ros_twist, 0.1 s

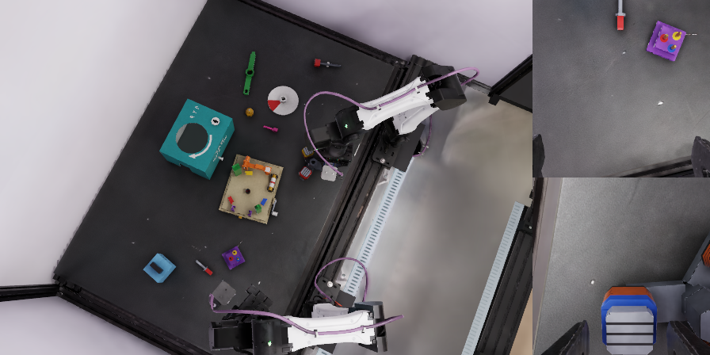R 153 -123 59, -7 23 -97, 97 26 0, 41. L 217 373 241, 36 -10 -93, -26 -97 0, 80. Camera 192 275 1369, 9 -20 -98, -90 -43 0

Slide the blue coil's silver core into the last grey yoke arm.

right_twist: {linear: {x: 0.026, y: 0.008, z: 0.005}, angular: {x: -0.32, y: -0.10, z: 0.06}}
right_gripper: {position: 0.040}
left_twist: {linear: {x: 0.000, y: 0.000, z: 0.000}, angular: {x: 0.00, y: 0.00, z: 0.00}}
left_gripper: {position: 0.080}
